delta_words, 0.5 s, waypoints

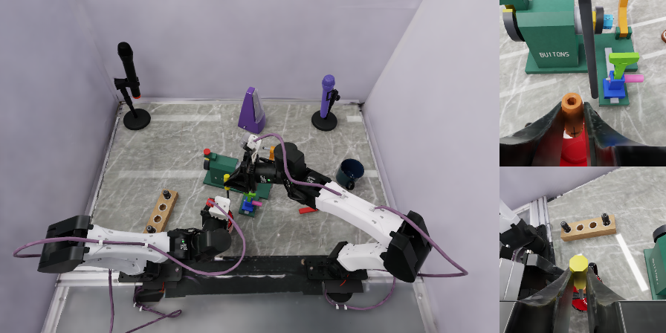R -36 701 365, -96 21 15, 22 31 93, 16. L -62 824 329, 23 24 94, 97 4 -25, 22. Camera 978, 3 86 51, 100 -3 0

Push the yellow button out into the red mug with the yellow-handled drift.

R left 6 up 8 tipaway 3 tipleft 3 close 16 L right 0 tipaway 0 close 22
